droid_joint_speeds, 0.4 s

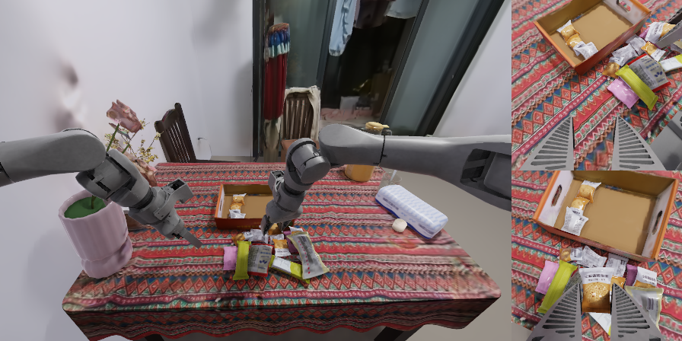R joints 28 -42 -92 -103 142 -42 -61, 507 -37 116, 21 16 -96, 34 -94 -8, 54. L joints -27 80 86 -125 -94 63 12, 466 225 130, 27 -23 -94, -65 -76 0, 70. Base. Camera 48 23 677, 82 -1 -57, 0 -100 0

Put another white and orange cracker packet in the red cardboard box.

[0.01, 0.00, 0.00, -0.01, 0.01, 0.00, 0.00, 0.58, 0.00, 0.00, 0.00, 0.00, 0.00, 0.00, 0.00, 0.41, 0.000, 0.000, 0.000]
